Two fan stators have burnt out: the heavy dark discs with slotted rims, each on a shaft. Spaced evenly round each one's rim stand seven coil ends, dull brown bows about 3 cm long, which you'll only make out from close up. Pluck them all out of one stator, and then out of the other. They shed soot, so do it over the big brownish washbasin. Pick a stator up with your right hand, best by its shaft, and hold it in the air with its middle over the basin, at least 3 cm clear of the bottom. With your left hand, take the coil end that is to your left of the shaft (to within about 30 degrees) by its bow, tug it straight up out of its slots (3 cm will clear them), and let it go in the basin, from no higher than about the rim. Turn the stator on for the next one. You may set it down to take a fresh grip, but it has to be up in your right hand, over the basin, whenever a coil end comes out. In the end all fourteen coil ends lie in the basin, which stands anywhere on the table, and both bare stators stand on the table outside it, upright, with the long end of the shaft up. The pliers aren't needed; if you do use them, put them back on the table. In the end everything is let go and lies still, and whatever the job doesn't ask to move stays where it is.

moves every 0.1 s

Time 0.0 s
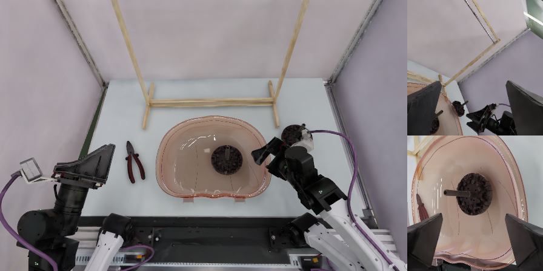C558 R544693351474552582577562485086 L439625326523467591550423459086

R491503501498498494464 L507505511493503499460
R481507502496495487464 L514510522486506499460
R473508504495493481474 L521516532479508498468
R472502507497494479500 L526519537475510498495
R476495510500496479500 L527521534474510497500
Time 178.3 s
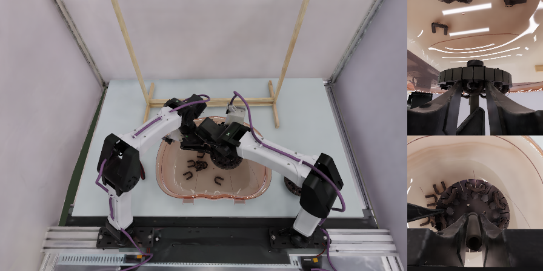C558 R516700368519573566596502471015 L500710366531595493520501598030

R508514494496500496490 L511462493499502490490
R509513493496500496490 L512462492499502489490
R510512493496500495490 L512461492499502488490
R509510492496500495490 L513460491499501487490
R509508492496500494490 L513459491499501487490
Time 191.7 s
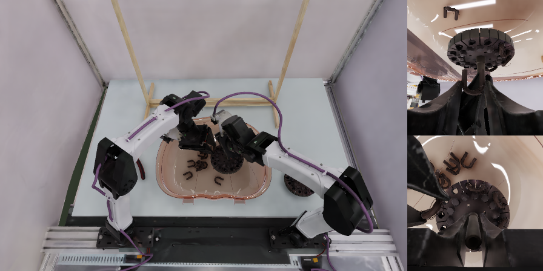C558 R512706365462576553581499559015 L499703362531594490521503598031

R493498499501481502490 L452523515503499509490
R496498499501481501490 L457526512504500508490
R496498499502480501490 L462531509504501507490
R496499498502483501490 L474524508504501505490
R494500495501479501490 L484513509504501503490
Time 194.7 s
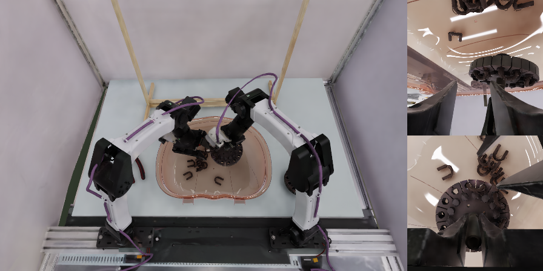C558 R511704363448581474437484576015 L494709361529596493531497595043

R503504453471496501490 L507503498496498500500
R502504455471497501490 L507503498496498500500
R501504456472498501490 L506503498496498500500
R501504457472498501490 L506503499496499500500
R501500458474499501490 L504504499496499500500
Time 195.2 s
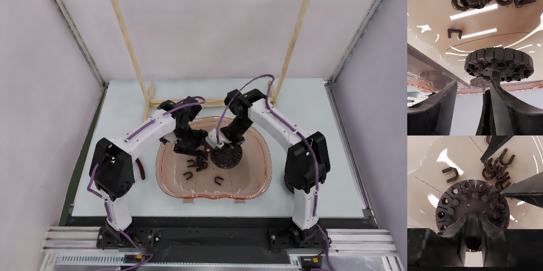C558 R511707362449580468435488575015 L496708361529595492530499596043

R503495461477500501490 L502504499
R504490462479501501490 L500503498
R504487465482502501490
R504489469484502500490
R505490473486502499490
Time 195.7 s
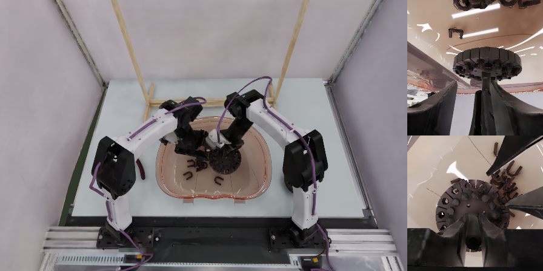C558 R510707357447575460434494575015 L496709361529595490529501596043

R506492477488502498490
R508494481490501498490
R507495484492501497490
R506496488494501497490
R505497491496501498490
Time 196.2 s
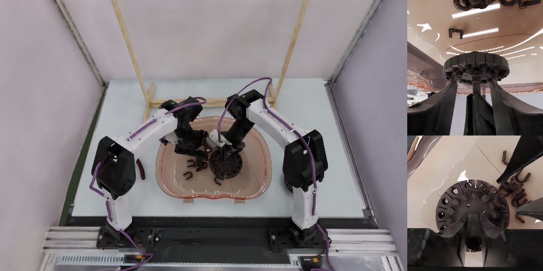C558 R511705353447572454435500576015 L496709361529595490529501596043

R504498495
R502498497
R501498498
R501498498
R501498498
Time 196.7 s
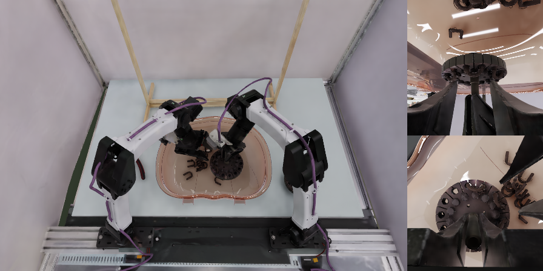C558 R511705353448572454435502576015 L496709361529595490529501596043

R501499498
R501499498
hold
R501501499
R501503499
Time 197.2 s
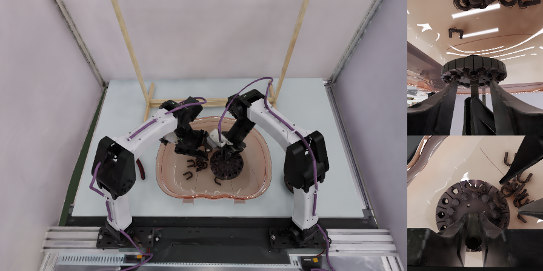C558 R511704352447572454435501576015 L496709361529595490529501596043

R501503499
R501503499
R500503500
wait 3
L504505498
L508508496
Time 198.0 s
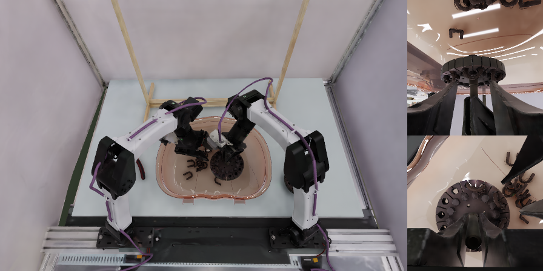C558 R512705352448571454435502576015 L496710360529595490529502596043

L512510496
L513510497500499500500
L512509500
L507509502
L505511503
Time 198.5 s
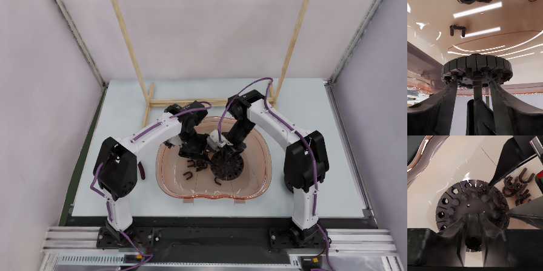C558 R512705352448571454435502576015 L500711358529595490530501595043

L503513503
L503515503
L503516503
L503513503
L503510503
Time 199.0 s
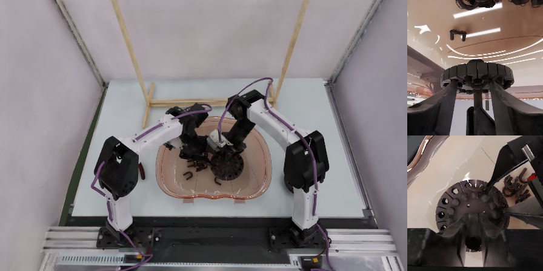C558 R512705352448571454435502576015 L500714358529595489530502595043

L502507503
L502506503
L502506503
L501506503
L501505502
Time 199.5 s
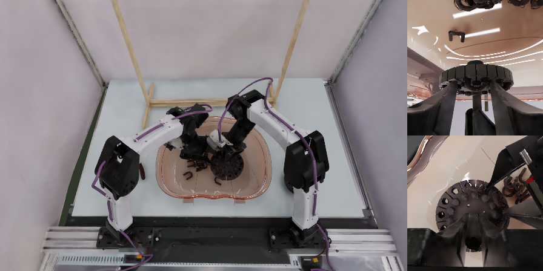C558 R511705352448572454435502576015 L501715358529595489529502596043

L501503502
hold
hold
hold
hold
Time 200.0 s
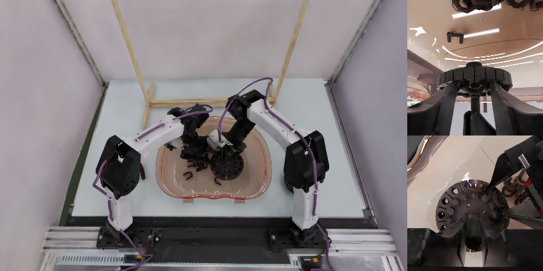C558 R511705352447572454435502576015 L501716359529595489529502596043

L500500500500501500460
L500500500500501500460
L500499500500501500470
L500499499499501500471
L500499499499501500471
R499503499 L500491500
R497506498 L500484500
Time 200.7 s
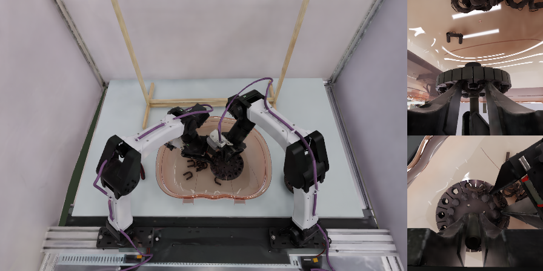C558 R511705352447571454435502576015 L501716359528595489528503596030

R497506498 L500483500
R497509498 L501478500
R498511497 L503475500
R499512496 L505473500501500496490
R500513496501499497490 L507471501501500494490
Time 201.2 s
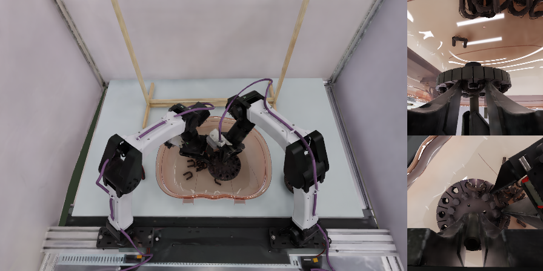C558 R509705352444568453436500577015 L498715359521597487529506596030

R502512497502499496490 L509468502502500492490
R504512497502499495490 L512465503502500491490
R505512498502499494490 L514463503503500490490
R506512498502499493490 L515461504503500489490
R507513498502499493490 L516462504503500487490
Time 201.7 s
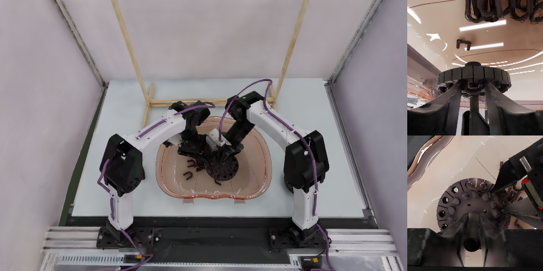C558 R508704351442567453436499577015 L496714358517598486528509595030

R507514498502499492490 L517463504503500487490
R508514498502499492490 L518465504503500486490
R508514499502499492490 L519465504504500486490
R509512500502499492490 L520464505505500485490
R510510501502499492490 L521462506505500484490
